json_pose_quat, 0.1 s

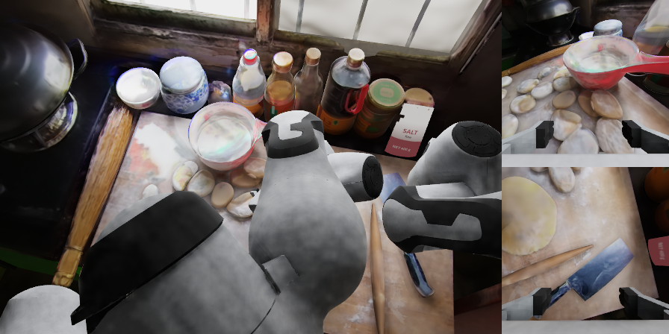R 441 -239 118, 2 -2 -100, 96 -26 2, 78. L 456 58 90, 21 61 -76, 88 -46 -13, 78. Camera 85 23 889, 44 9 -89, 20 -98 0
{"right": {"position": [0.441, -0.239, 0.118], "rotation": [0.015, 0.795, 0.607, 0.000], "gripper": 0.078}, "left": {"position": [0.456, 0.058, 0.090], "rotation": [0.227, -0.814, -0.467, -0.262], "gripper": 0.078}}

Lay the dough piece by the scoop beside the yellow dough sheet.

{"right": {"position": [0.458, -0.260, 0.118], "rotation": [0.001, 0.768, 0.641, 0.000]}, "left": {"position": [0.500, 0.048, 0.062], "rotation": [0.269, -0.773, -0.499, -0.285]}}
